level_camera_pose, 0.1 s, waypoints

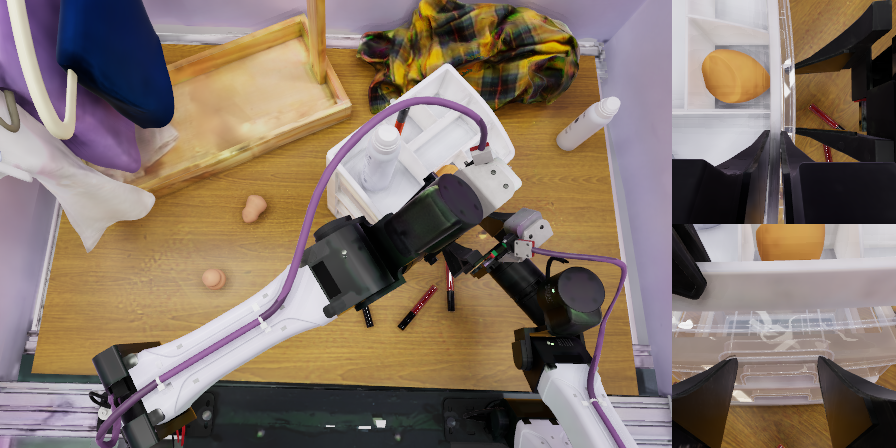R 197 668 170, -61 9 78, 79 0 62, 65. L 155 594 160, 61 62 49, 62 1 -78, 9. Camera 826, 1 97 24, 100 -1 0
R549667292439509578579500562065 L539648290561562549562501422009

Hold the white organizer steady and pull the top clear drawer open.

R558668276438508578578501562078 L539648290561562549562501421000
